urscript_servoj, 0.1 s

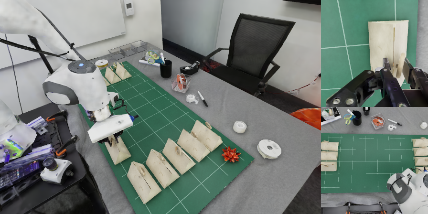R joints -31 12 -7 -152 6 164 -129, 325 -267 78, 0 0 -100, -99 11 0, 25. Camera 270 -725 627, 40 62 -68, 81 -59 -5
servoj([-0.5388, 0.2106, -0.1273, -2.6446, 0.1129, 2.8542, -2.2553])
rq_move(182)

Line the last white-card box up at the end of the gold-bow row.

servoj([-0.4494, 0.1043, -0.1315, -2.7306, 0.0621, 2.8359, -2.1217])
rq_move(255)
